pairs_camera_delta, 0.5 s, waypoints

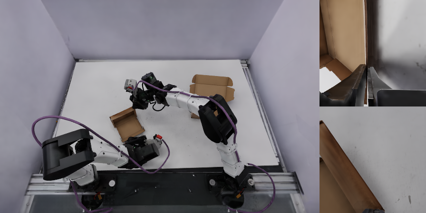R -132 -3 891, -82 22 53, 11 -84 53, 0. L -142 163 882, -7 -38 92, 32 87 38, 1. Camera 862, 0 -51 -86

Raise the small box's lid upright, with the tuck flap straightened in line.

R: position x=+4 y=-17 z=-24 rotation rx=-0.2 ry=+0.9 rz=+0.0 | L: position x=+12 y=-5 z=-1 rotation rx=+0.7 ry=+2.4 rz=-0.4 grip=-1
